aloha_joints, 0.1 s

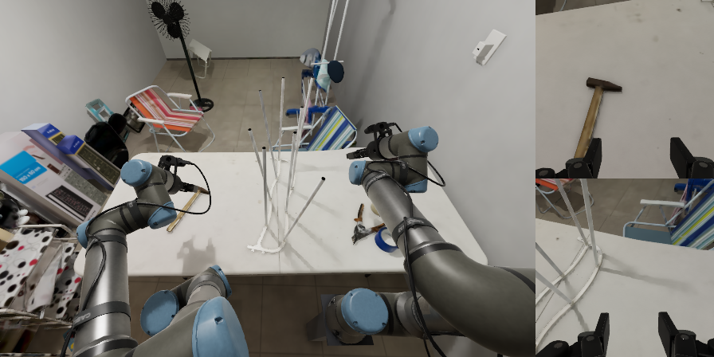R joints -93 -84 -115 -35 109 -17, 552 -388 322, 59 28 -76, 35 -93 -8, 49. L joints -59 -62 -132 -54 73 38, 430 309 262, 48 -10 -87, -20 -98 0, 65. Camera -93 -22 970, 63 0 -78, -1 -100 -1
[-1.035, -1.091, -2.295, -0.946, 1.266, 0.671, 0.74, -1.629, -1.467, -2.013, -0.619, 1.897, -0.293, 0.55]

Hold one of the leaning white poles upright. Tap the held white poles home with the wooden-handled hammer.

[-0.957, -1.205, -2.371, -0.794, 1.209, 0.806, 0.64, -1.580, -1.637, -1.992, -0.415, 1.974, -0.307, 0.41]
